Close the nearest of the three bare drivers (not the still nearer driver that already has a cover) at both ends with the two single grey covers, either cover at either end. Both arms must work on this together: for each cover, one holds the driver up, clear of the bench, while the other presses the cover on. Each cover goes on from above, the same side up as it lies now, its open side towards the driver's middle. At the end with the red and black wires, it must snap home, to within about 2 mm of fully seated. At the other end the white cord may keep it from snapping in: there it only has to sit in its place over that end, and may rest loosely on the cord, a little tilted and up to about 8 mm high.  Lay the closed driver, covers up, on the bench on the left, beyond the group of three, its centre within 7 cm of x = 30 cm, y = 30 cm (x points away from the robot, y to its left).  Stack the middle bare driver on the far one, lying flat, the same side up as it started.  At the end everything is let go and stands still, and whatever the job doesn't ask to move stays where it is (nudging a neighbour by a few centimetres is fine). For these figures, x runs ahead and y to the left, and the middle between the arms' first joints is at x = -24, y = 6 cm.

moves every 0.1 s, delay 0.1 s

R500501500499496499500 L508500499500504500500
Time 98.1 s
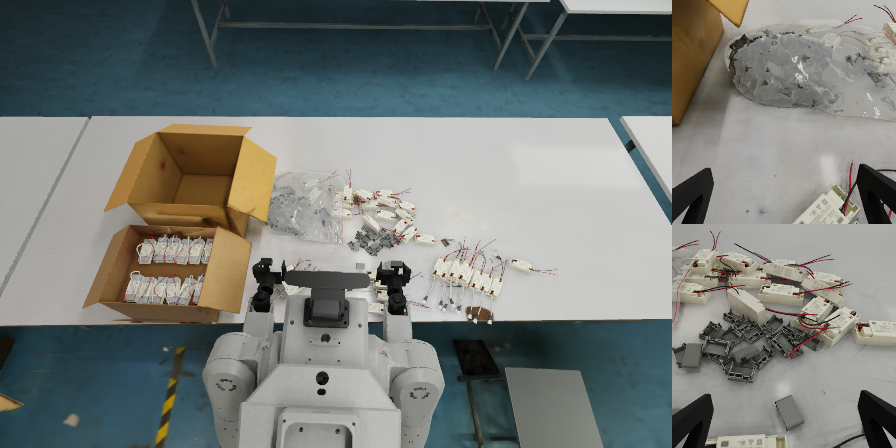C560 R567818388507537593600497494089e554808230 L442818390505538592600499495089e439807231

R498501502499492499500 L518497498500508500500
R500502503498487497500 L531496496499514501500
R502503504498483496500 L540496495498519502500
R501505503497480496500 L544496494498521503493
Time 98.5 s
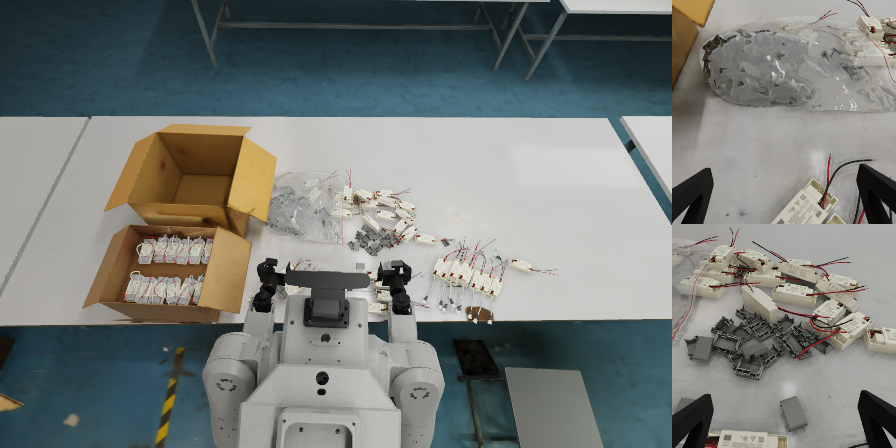C560 R566819388495538592600496507089e562807230 L450819389517539590598500481089e434806232

R503504504497480495500 L542496495499521503493
R502502505497480495495 L542494496499520503493
R503502505498481495495 L542494496499520503500
R504502505498481495500 L542494496499521503494
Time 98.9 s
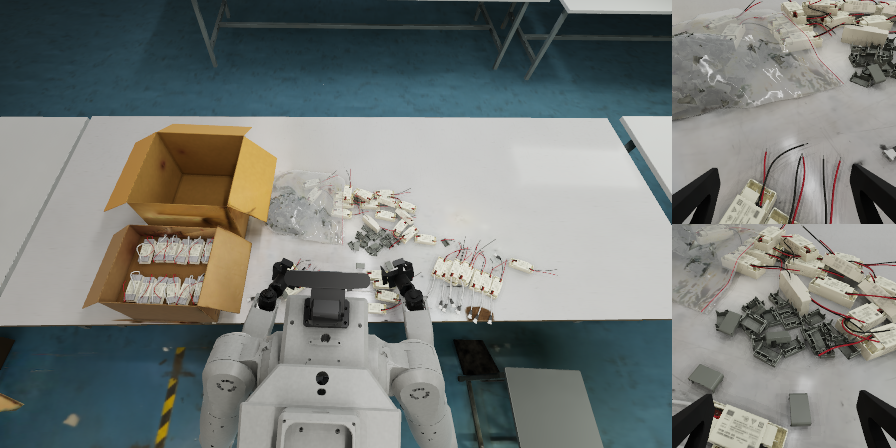C560 R566821388472544586593492535086e583805233 L468819385541543580589502454080e421806237

R503504505497481495500 L542494496499521502500
R503503505497480495500 L541494496499520503495
R504502506498481496500 L541496496498520503500
R503502505498481496495 L542495496498521502495
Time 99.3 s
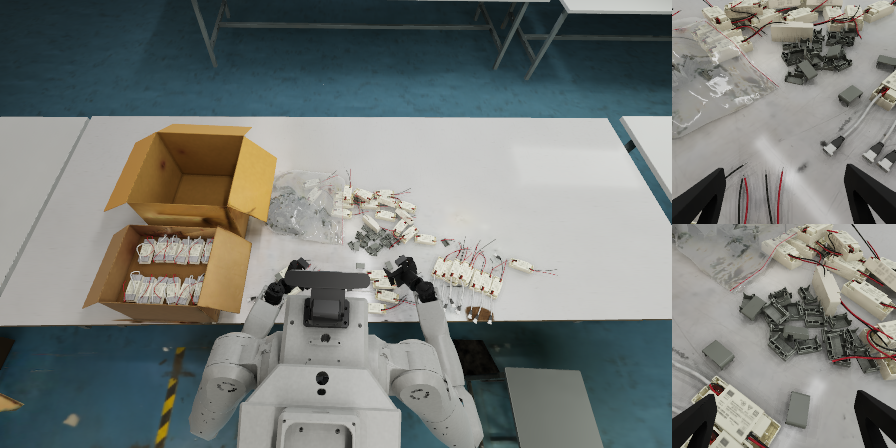C560 R567822389453549574580489558084e602799241 L485818382561547564572503430073e410807248

R503503505498481495495 L540494498499520502500
R503503504497480495500 L539494499500520503494
R505502506498481495500 L541494498500520503500
R506501507498481496500 L540493498499520502494
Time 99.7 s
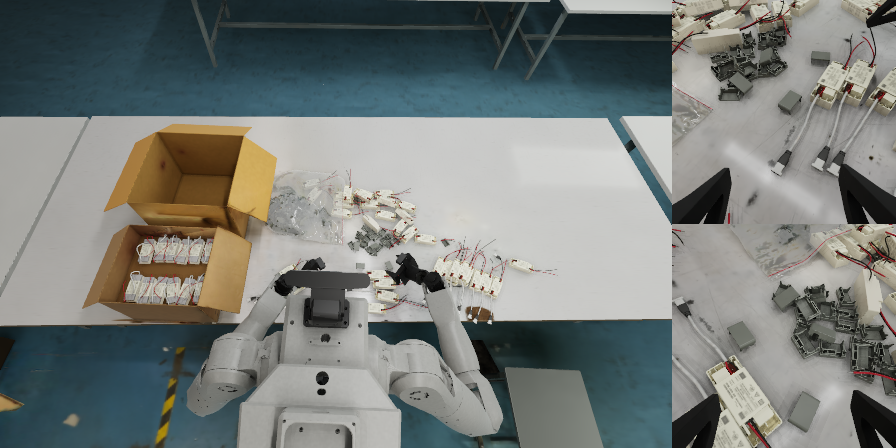C560 R567824389438554556560488579080e616793251 L503818378575551542548502412065e405808265

R505501506498481496500 L540493499499519502500
R505500506498482496495 L542495499499520502495
R506499507498482495495 L545497497499520502500
R506500507498481495500 L548500497500520503495
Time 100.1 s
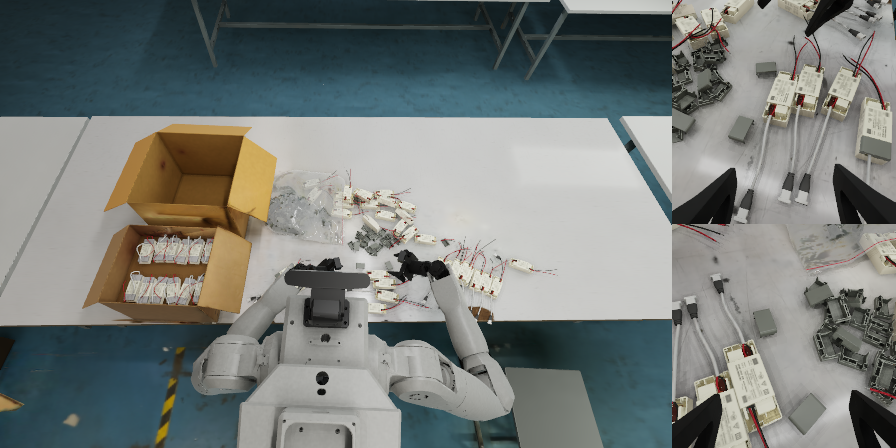C560 R567826390427559535536489593076e625788264 L518819375581555519522501403059e405809284

R507500508498481495500 L553502496500520503500e522500554
R508500510499482495500 L553504495500518502495e526500547
R507499510499482496500 L549505496501515502500
R505500509498482496495 L542506496501512501500
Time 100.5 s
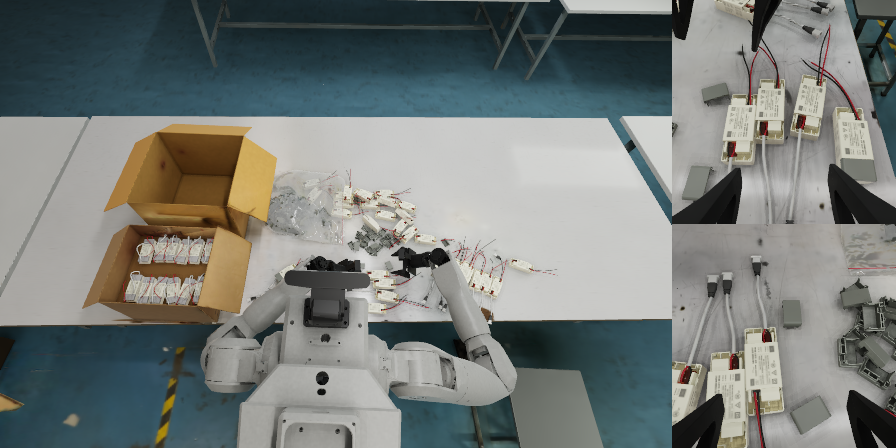C560 R568828390424564511508492599075e629785277 L537823372580559498498499400052e413809301

R505501509498482496495 L537506496501510501500
R505501510499482496500 L532508495500508501500
R504502510499482496500 L530508493500508501500
R501506510499483496500e496491537 L525509494501506500500
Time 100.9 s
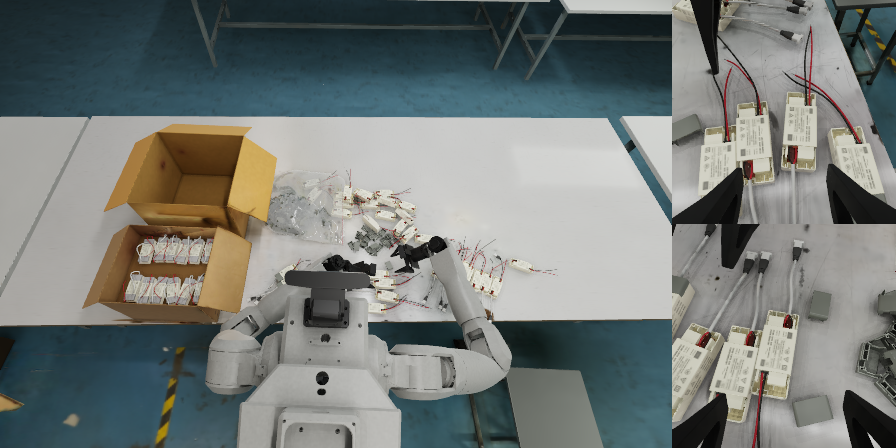C560 R570830390428568488481497598070e628784290 L550828369578561488485500401051e422809310

R500509511499484497500e497489538 L520512494501504500500
R502512512499490498500 L514515493
R504511514500496499500 L510517492
R501511512e501492514 L507515493
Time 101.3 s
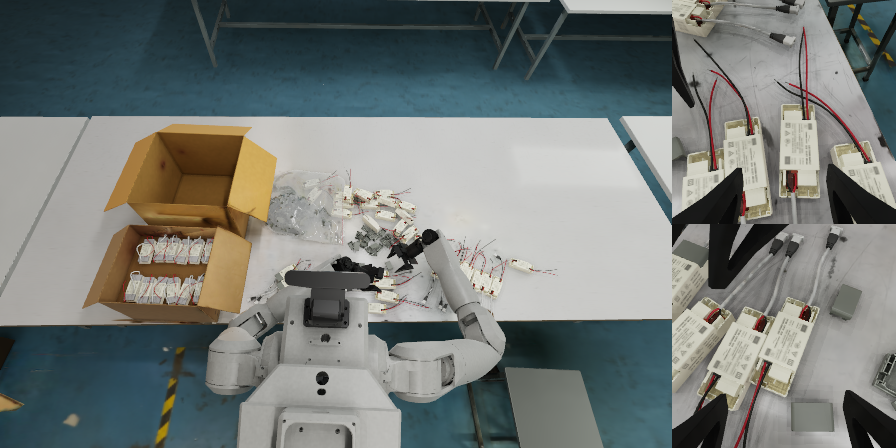C560 R570835393434570474463500593070e626782301 L556833367577562485480500402051e428810312

R497515505e504491512 L507514493
R500513504 L507513493
R505507509 L508511493
R502503507 L506505494
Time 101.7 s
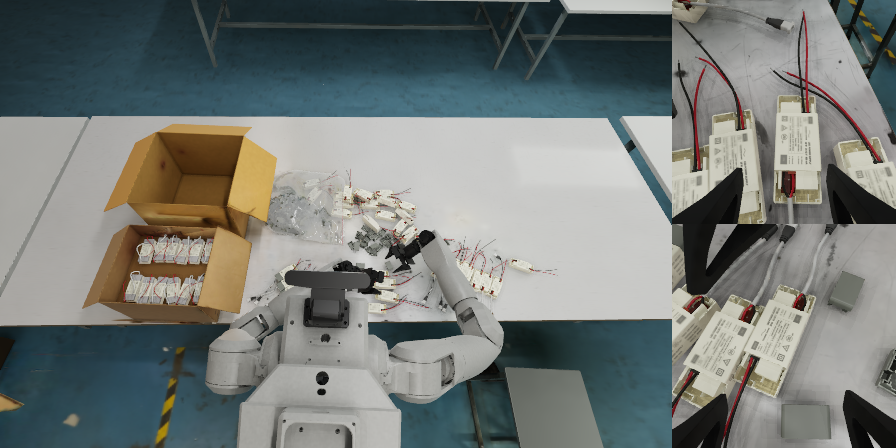C560 R569842394434570473462500593070e625781305 L557840366577562485480500402051e429810310

R498500503e502495505 L503500496
Re504494504 L502497497
R502498502 L502497497
R504497503 L502498497
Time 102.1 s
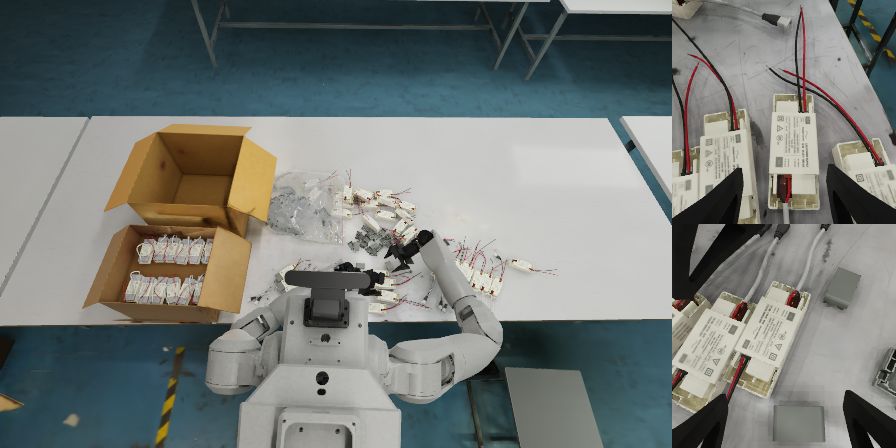C560 R568843395434570473462500593070e625781306 L558841365577562484480500402051e429811309

R503497502 L503498497
R502499501 L502498498
L501499499
L501499499
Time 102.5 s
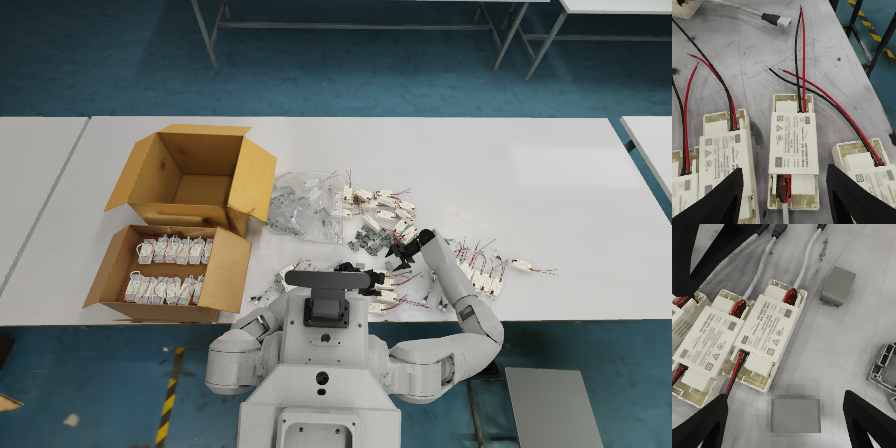C560 R569842396434570474463499593070e626780306 L558841365577562484480500402051e429811309

hold
hold
hold
R502509502500501500483 L505502497500501500500
R504516503500501500483 L509504494
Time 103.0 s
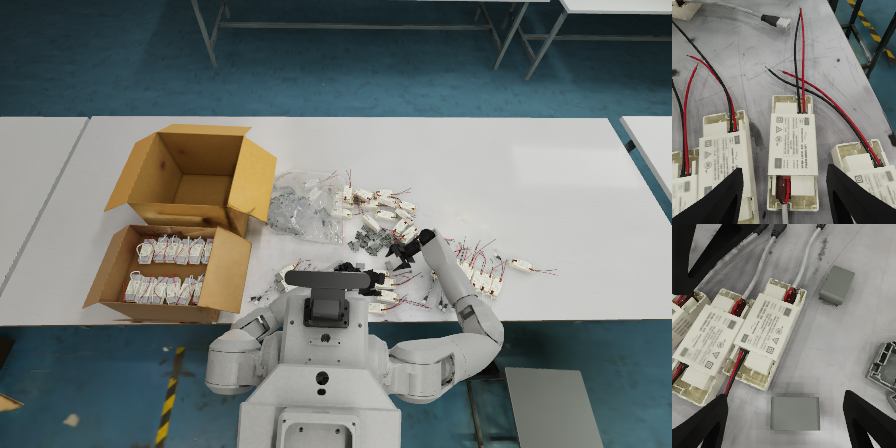C560 R569842396434570474463499593066e626780307 L558841365577562484480500402051e430811309

R503514502499501499492 L509503495500502500500
R496512501e499498506 L506507497
R496511503e499496508 L502511499
R499505505 L501509500
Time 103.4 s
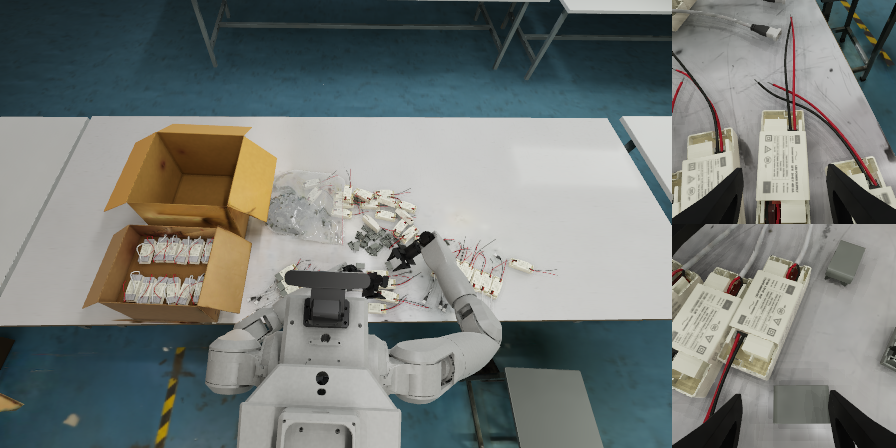C560 R570849396434571473463501593053e625781308 L562842362577561483478500403051e432811309

R500504506 L501508500
R498505504 L501508499
R498507503 L502508498
R495507503e499497505 L501508498
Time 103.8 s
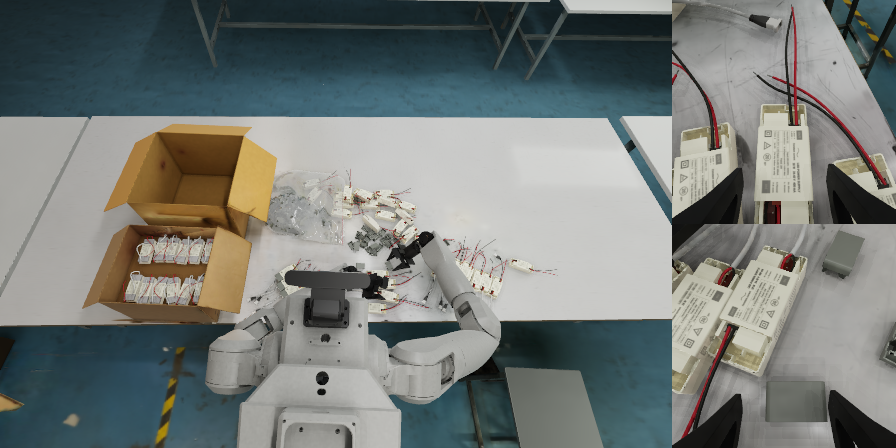C560 R571850397434571474464501593053e624780310 L562845362577562483478500402051e432811308

R496507502e501496505 L500508499
R499505502 L500508500
R502501504 L499506501
L500503501
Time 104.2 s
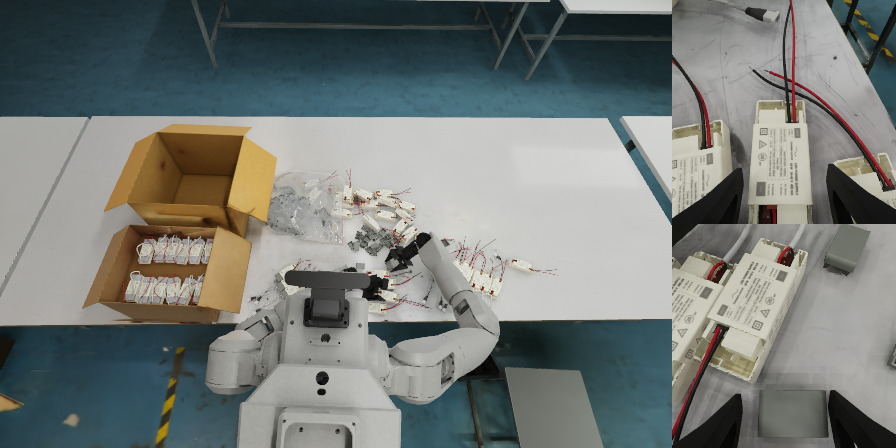C560 R569854397434571473463501593053e624780311 L563848362577562483478500402051e433812308

hold
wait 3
L499491501
L499480500
L492475506
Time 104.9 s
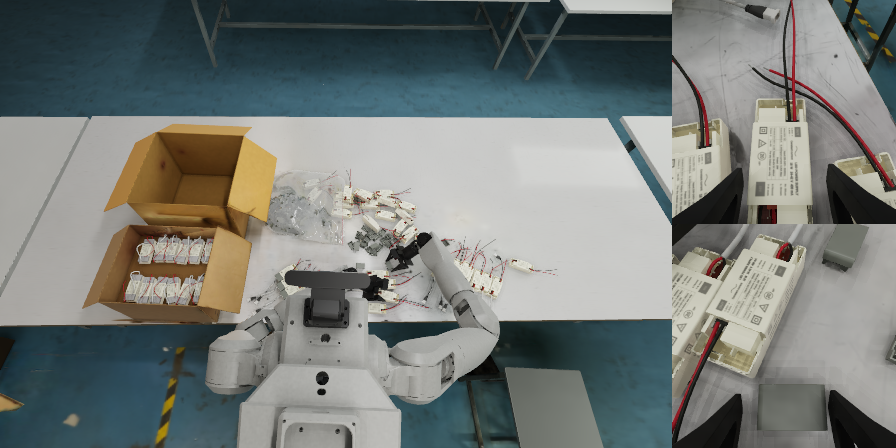C560 R570854398434571474463501593053e624780311 L563847361577562483478500402051e433812308

L486475511
L487490512
L494503506
L500508498
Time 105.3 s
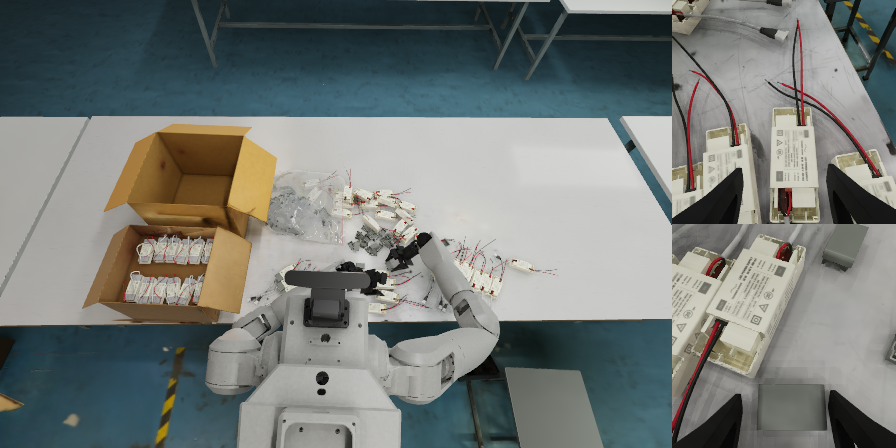C560 R570854398434571474463501593053e624780311 L560839365577562484478502402051e430811310

L503509493
L503508496
L502507499
L502505499
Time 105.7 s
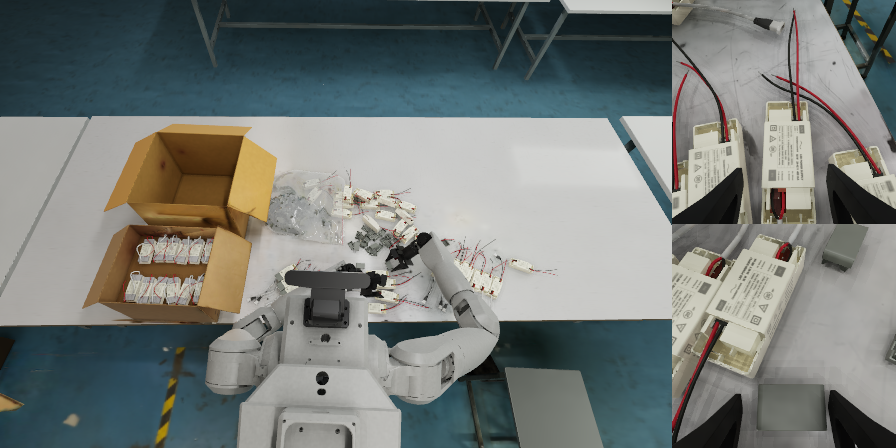C560 R570854398434571474463501593053e624780311 L560842364577562483478500403051e431811309

L501503499
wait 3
L501502498
L501503497
L502507496
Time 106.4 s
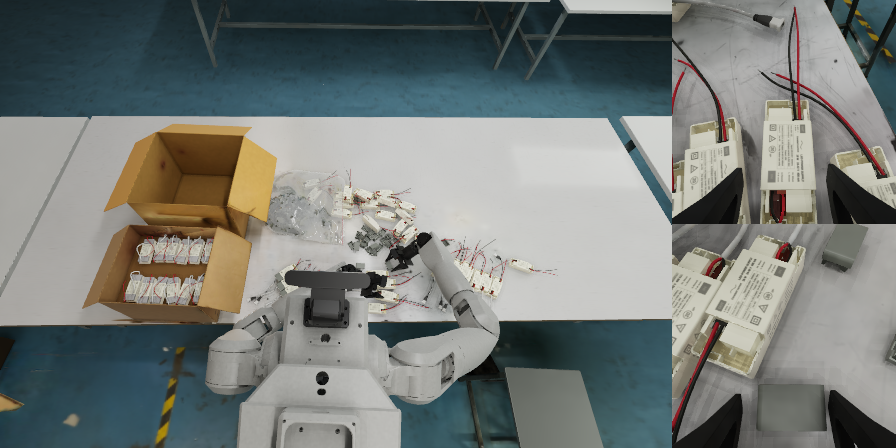C560 R570854398434571474463501593053e624780311 L561844363577562483478500402051e431811309

L503508496
L503508497
L502507498
L502506499
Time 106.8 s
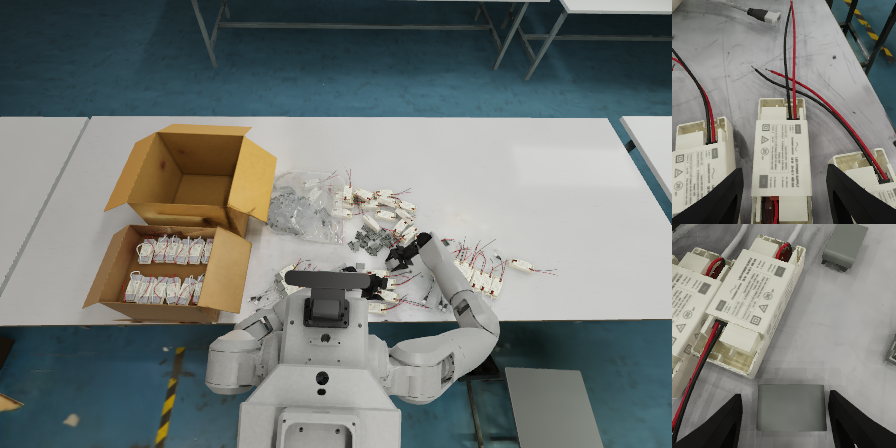C560 R570854398434571474463501593053e624780311 L562847362577562483478500402051e432812308

L501507499
L501507499
L500504499
L500502499
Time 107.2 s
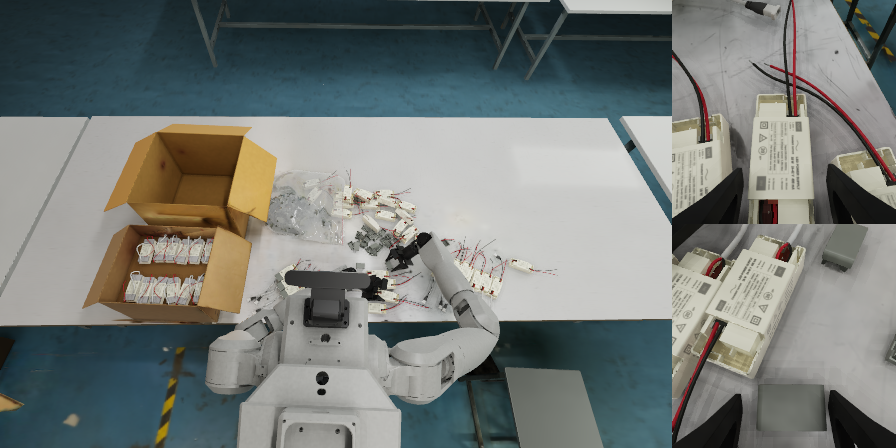C560 R570854398434571474463501593053e624780311 L562849362577562483478500402051e432812308

hold
hold
R499498501 L500502500500500500492
R498496503 L500504499500500500492
R498496502500500500460 L500504499500500500460
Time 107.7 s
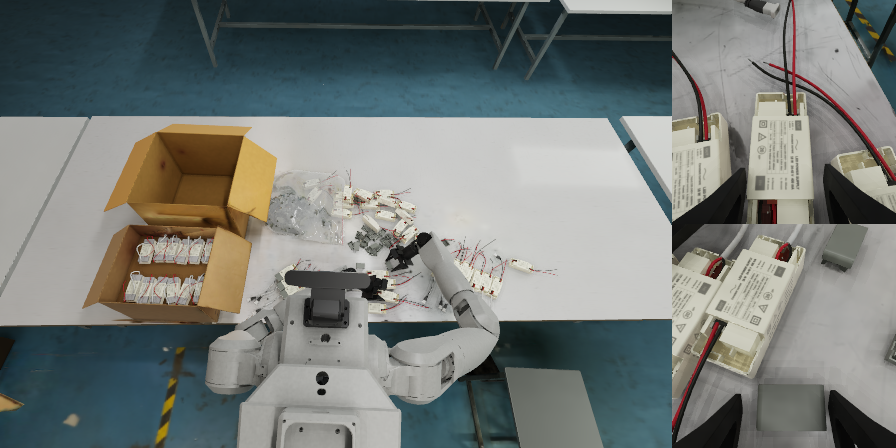C560 R570854398434571474463501593053e624780311 L562850362577562483478500402045e432812308

R499498502501500500460 L500503499499500500460
R500500500500500500461 L500502499499500500462
R501500499500500500462 L500502499500500500462
R501500499500500500462 L499502499500500501462
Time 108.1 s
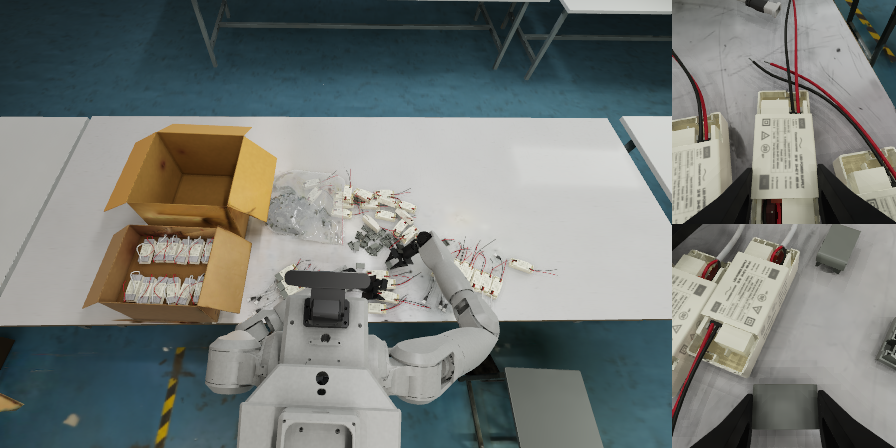C560 R570853399434571474464500593039e624779312 L562850362577562483478501402039e433812307

R502478496 L499490499
R502455493 L499477499
R506443485 L499469500
R511444481 L500465502500499499490
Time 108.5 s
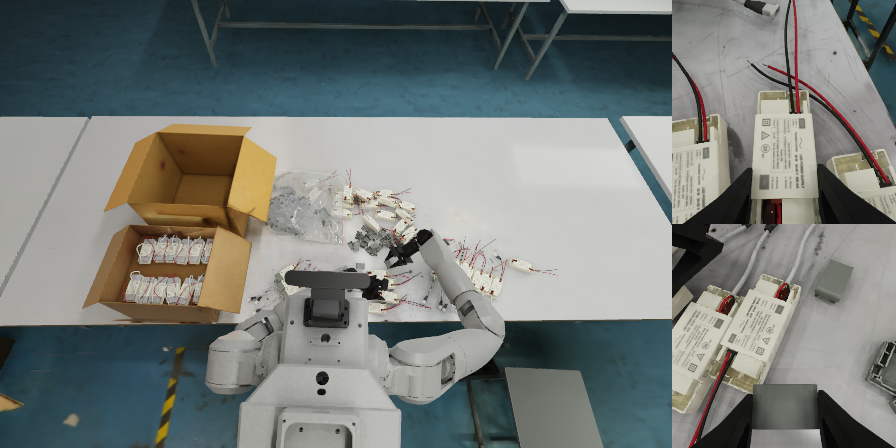C560 R568842397433570474463499593039e628776309 L562847361576563483478500402039e432812307

R509457476499501499490e533468481 L496473506500497499490
R506468474e528470482 L492479508501495499490
R504471477499502499490 L490485507500494500490
R502480487 L493492503500496500490
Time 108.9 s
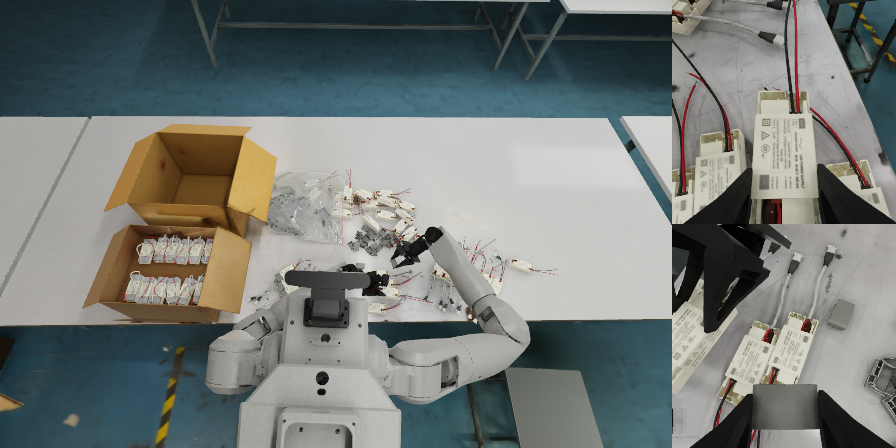C560 R570825389434570475465500594039e639765302 L561837363577563487483500402039e431811308

R498489481500507499490 L493495504500495499490
R494493473500514499490 L491494508500493499490
R495496467498510500490 L492494506500494499490
R499503470498509499490 L491496505500494500490
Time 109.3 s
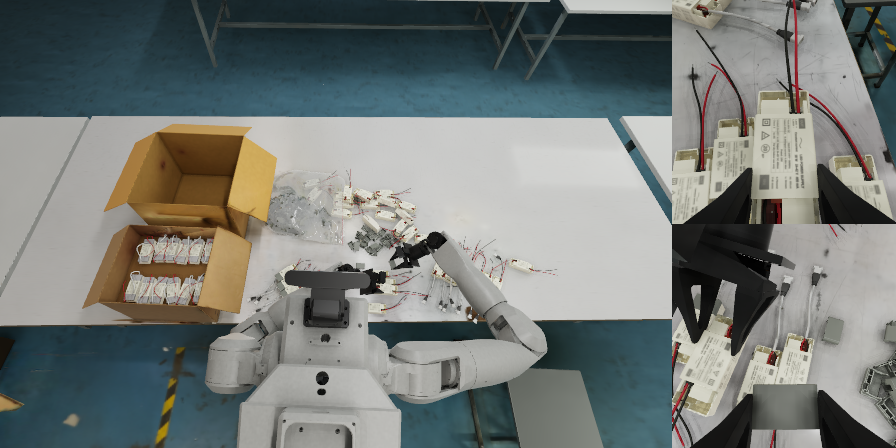C560 R566818382431570484476498597039e646758294 L558835365578562493491500400039e429812305

R497505479499511499490 L491496505500494500490
R494502477499509500490 L492496505500494499490
R498504480498507499490 L494497504500496499490
R500508489499504499490 L494497504499496500490
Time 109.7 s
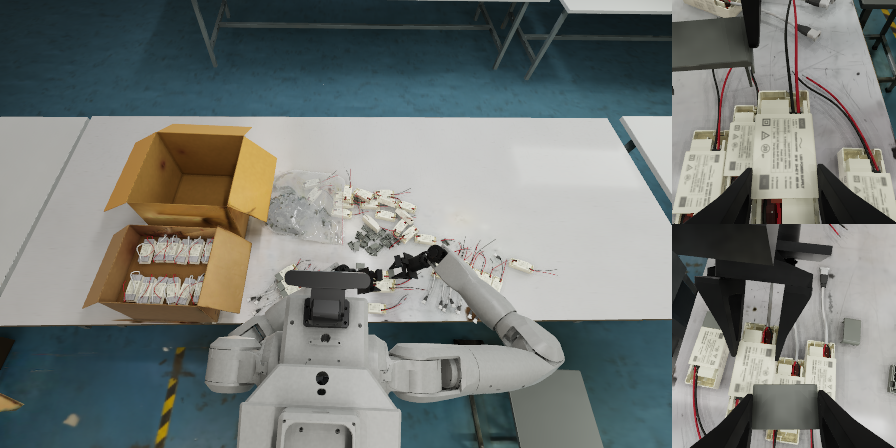C560 R564819375429570493490499599039e650751286 L555835368578562499499501400039e428813301

R500509494 L495496503500496500490
R499508497 L495495505500496499490
R499508497 L496496504500497499490
R499509497 L496498503
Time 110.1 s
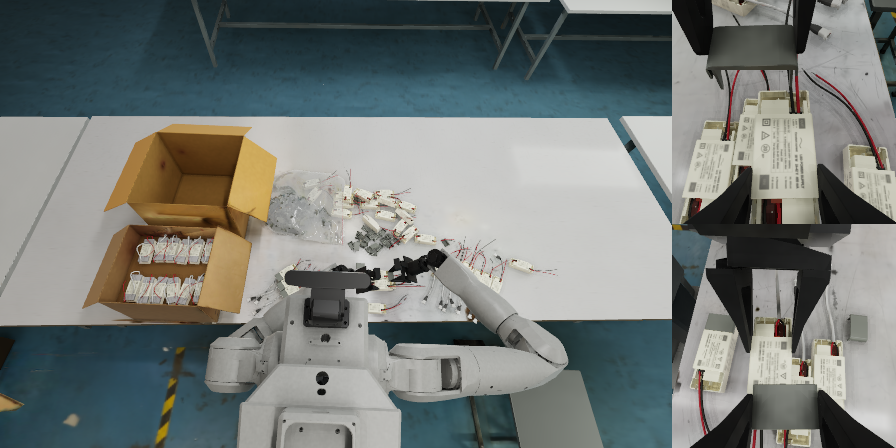C560 R564821373429571495492499600039e651750284 L553834369578562503504500400039e427813299

R499510497 L496497503500497500490
R499509498 L495496504500497500490e502502493
R500505498 L497496502
R501503499
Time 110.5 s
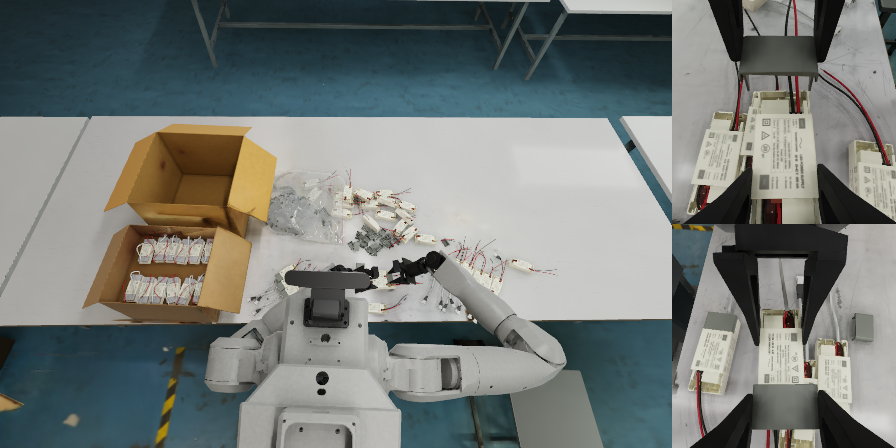C560 R563823372429570495492500600039e651751284 L551834371577563506508500400039e427814297

R501502499 L502496499
R501502499 L502496500
L501497500
R501502500 L501498501
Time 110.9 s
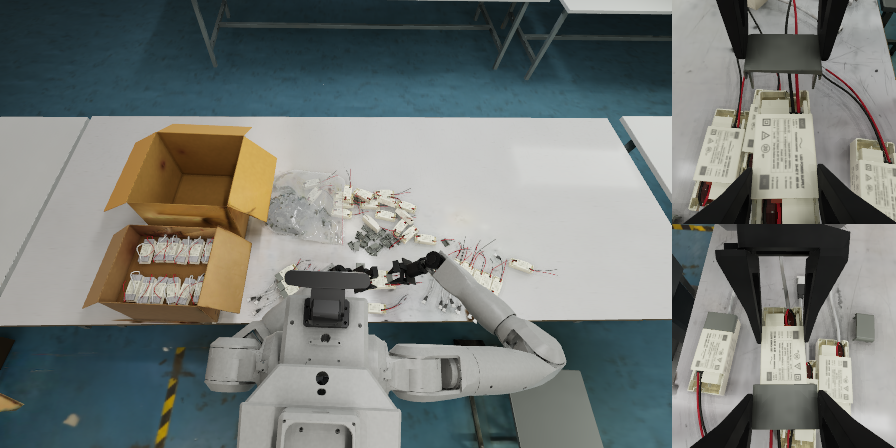C560 R563824372429570495492500600039e651751284 L551834371578563506508500400039e427814297

hold
hold
hold
hold
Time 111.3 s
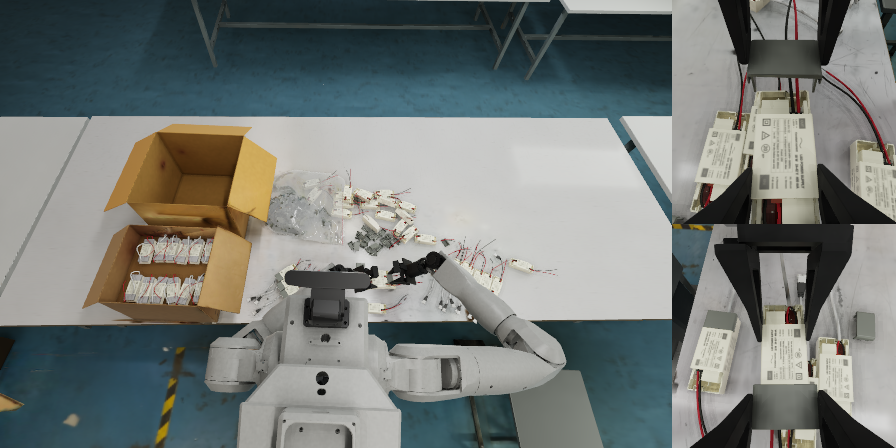C560 R564824372429570495492500600039e650751284 L551834371578563506508500400039e427814297

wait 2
R499502502
R498503504
R498508502
R498511500
R500511498
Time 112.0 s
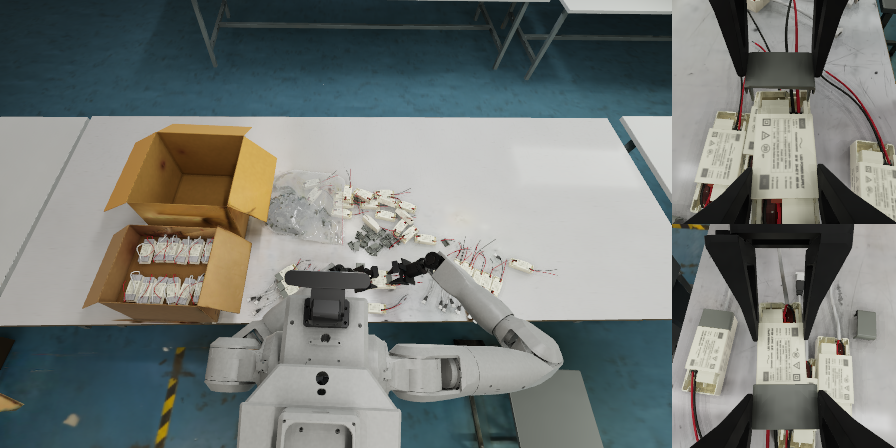C560 R563826372429571495492500600039e650753284 L551834371578563506508500400039e427814297

R500509499
R500508498
R500507499
R499507499
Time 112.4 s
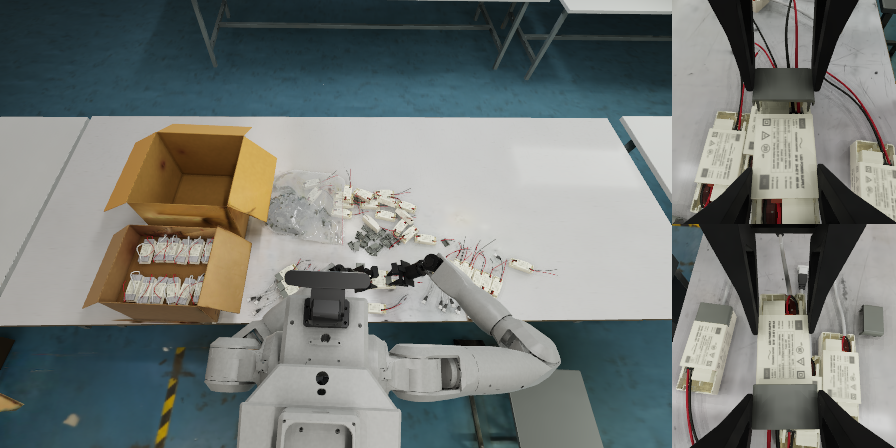C560 R563830372429571495492500600039e649755284 L551834371578563506508500400039e427814297

R499508500
R499506500
R499503500
hold
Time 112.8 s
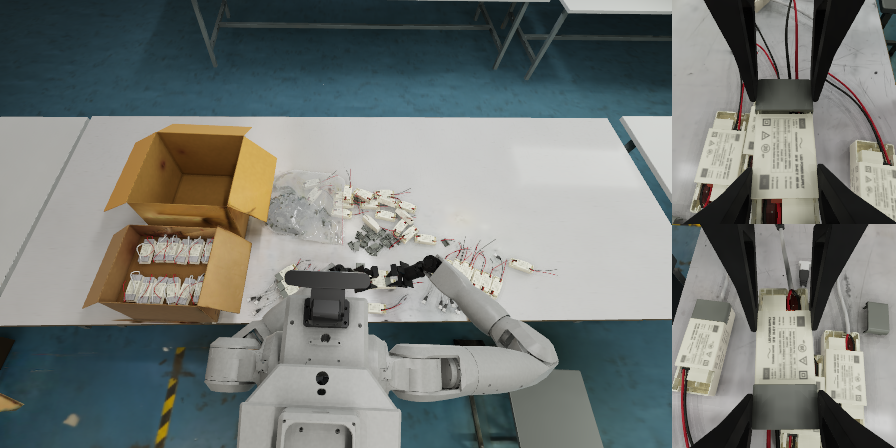C560 R563832372429570495492500600039e648756284 L551834371578563506508500400039e427814297

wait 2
R500505500500499500490
R499510499
R499510499500499500490
R499509498 L501498499
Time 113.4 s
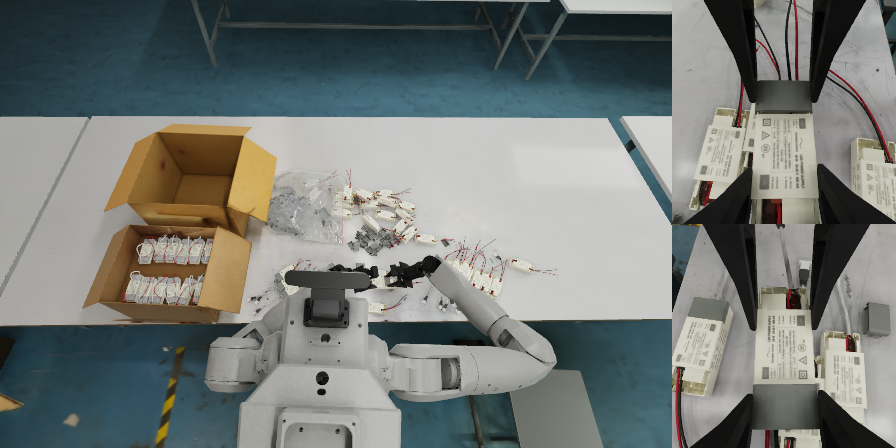C560 R562834372429570495491499600039e648757284 L550835371577563506508499400039e427814297

R500509499 L501497499
R502502499 L502496499
R503494500 L502497498
R503494500 L502497498
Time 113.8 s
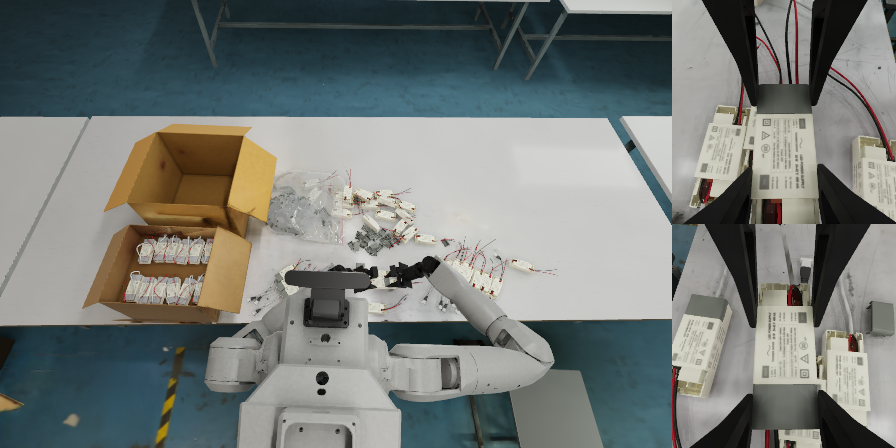C560 R562835372428570494491499600039e647758285 L550835371577564506508500400039e427814297

R502497501 L501498499
hold
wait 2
R501500500500500499516
R501500500500500499516
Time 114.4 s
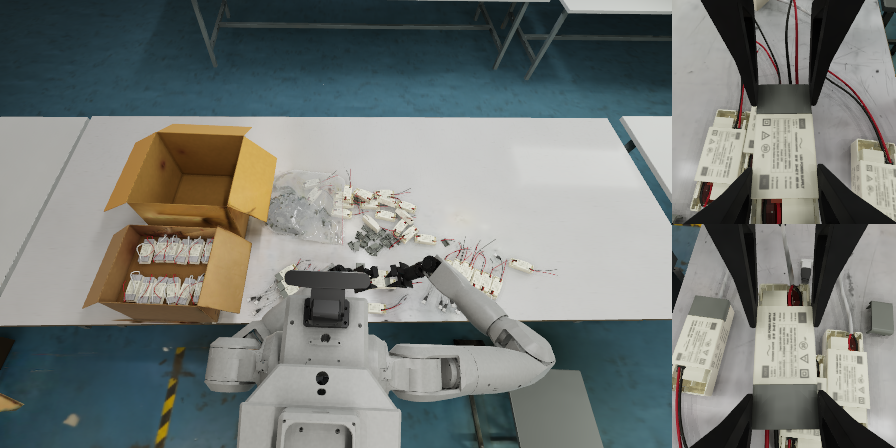C560 R563834372429570494491499600039e647758285 L551834371577563506508500400039e427814297

R501500500500500500514
L498502503
L497504503
L498504502
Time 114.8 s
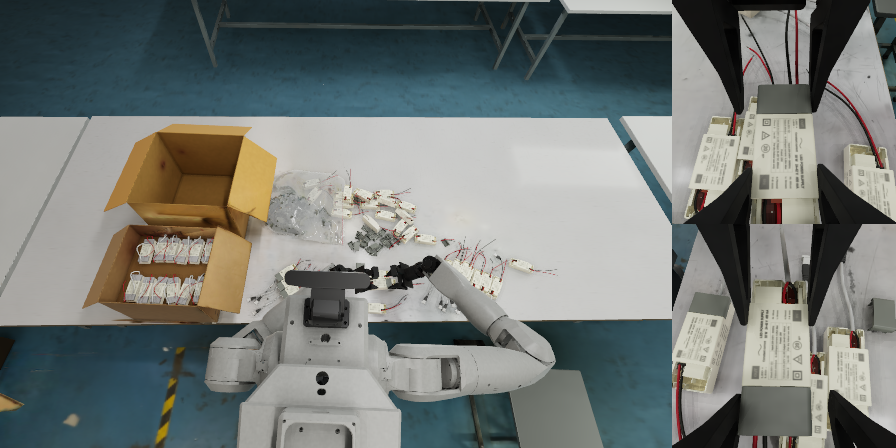C560 R563835372429570494491500600052e647758285 L552833370579562505506499400039e427814297

L498503502
R493500499499500503500 L498502501
R486500498499500505500
R484500498499499506500
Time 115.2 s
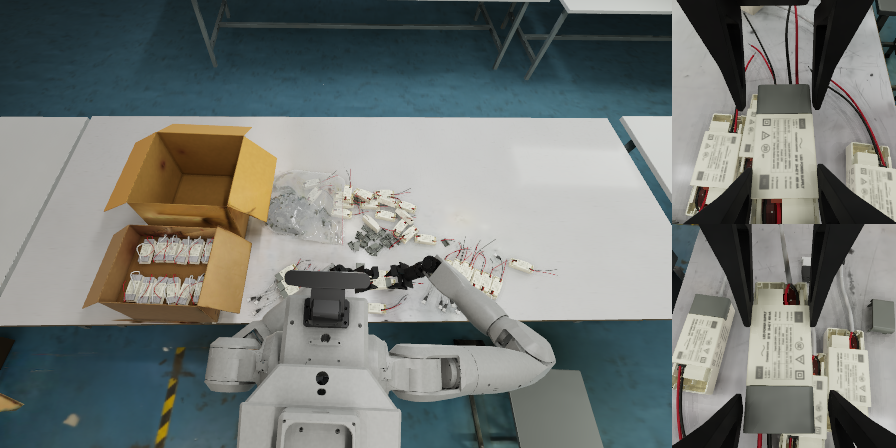C560 R562834372428569494491500600052e647758285 L551833370578562505507499400039e427814297

R488501498499499504500
R491501498499500503500
R491501498499500503500
R491501498499500503500
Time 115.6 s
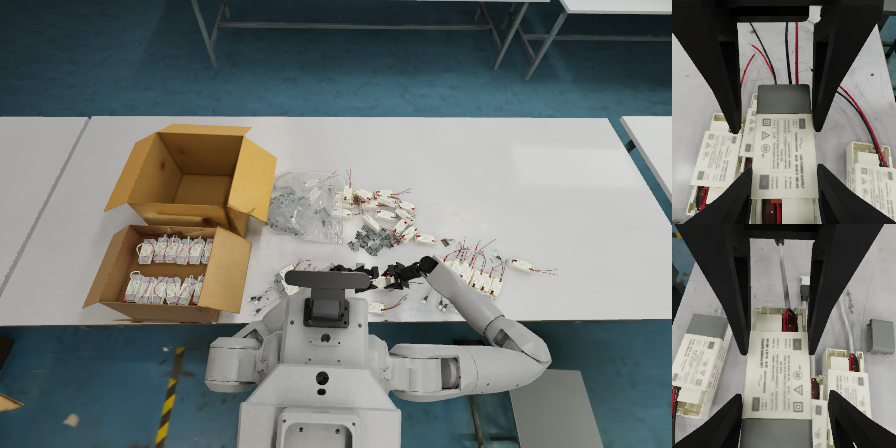C560 R558834372425566493490499600052e646760285 L551833370578562505507499400039e427814297

R490501498499500504500
R490501497499500504500
R491501498499500504500
R494501498
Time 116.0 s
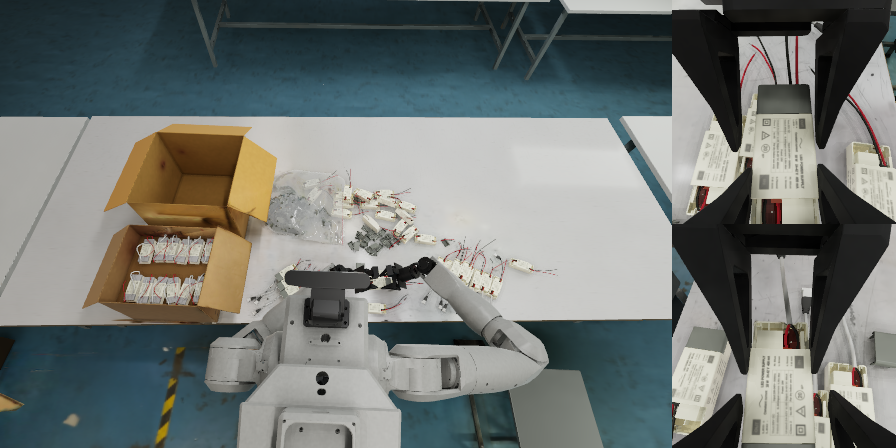C560 R555834371422562493490500600052e645762285 L551833370578562505507499400039e427814297

R497501499
R498501499
hold
hold
hold
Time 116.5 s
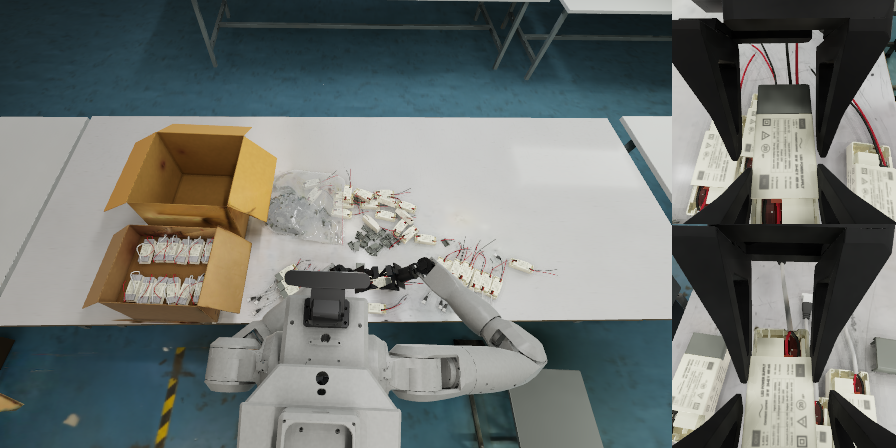C560 R554834371421561492490500600052e645763285 L551833370578562505507499400039e427814297

hold
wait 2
R500500500500500500460
R500500500500500500460
R500500501500500500461
